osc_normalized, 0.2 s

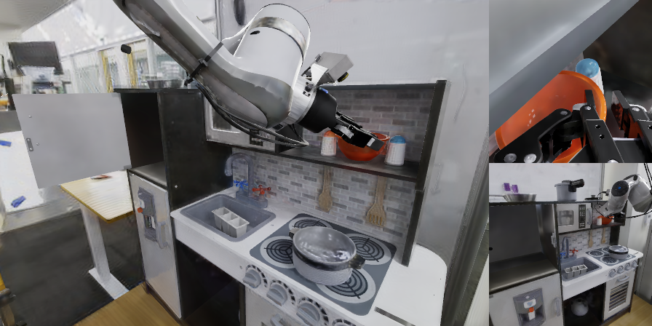R 730 -384 260, 59 -67 -45, -80 -57 -18, 24. Camera 193 -469 360, 76 59 -29, 61 -79 -1

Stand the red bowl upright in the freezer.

[0.000, 0.000, 0.000, 0.003, 0.003, 0.001, 1.00]
